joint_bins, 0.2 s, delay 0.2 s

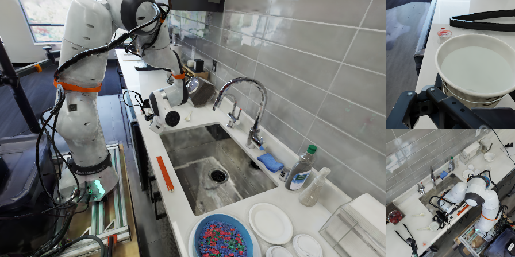R joints 6 20 23 -148 107 129 9, 304 372 77, -6 89 -45, 100 7 0, 79. Camera 129 -602 657, 33 76 -56, 93 -36 5

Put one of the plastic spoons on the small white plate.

127 133 125 129 127 127 123 254
